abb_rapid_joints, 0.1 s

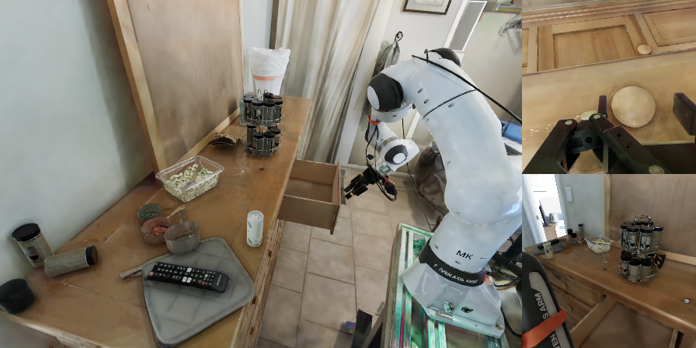R joints -34 53 -36 -113 85 114 -139, 305 -446 -175, 55 28 -79, -25 95 17, 64. Camera 238 597 515, 38 -76 -54, -88 -48 5
MoveAbsJ [-34.2,52.6,-35.6,-113.4,84.6,114.2,-139.2], vmax, fine, tool0;
g_MoveTo 63.9;

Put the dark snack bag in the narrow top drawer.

MoveAbsJ [-29.1,43.6,-41.0,-117.7,79.4,115.0,-130.2], vmax, fine, tool0;
g_MoveTo 61.9;
